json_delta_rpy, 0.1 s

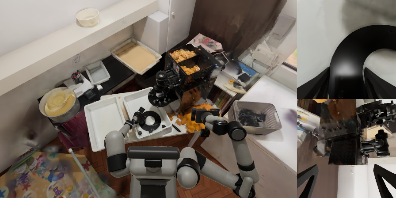R 279 -258 561, 77 -3 -63, 2 100 -2, 89. L 515 96 17, 59 -46 -66, -60 -80 2, 55. Camera -146 0 1324, 54 4 -84, 3 -100 -2

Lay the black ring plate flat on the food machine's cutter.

{"left": {"position": {"x": 1.6, "y": 0.0, "z": 0.4}, "grip": 0.15}}
